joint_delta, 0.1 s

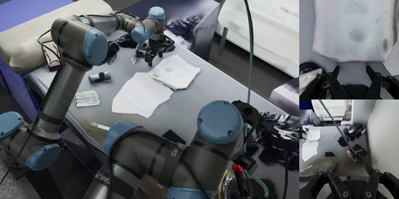R joints -72 -55 -111 -79 84 16, 374 -364 413, 45 1 -89, -1 -100 -1, 88. L joints -78 -140 -65 -63 91 93, 793 348 5, 0 0 -100, -99 -15 0, 88. Camera -53 -508 1098, 44 47 -76, 73 -68 0

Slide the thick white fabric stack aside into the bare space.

L500498498502500500500
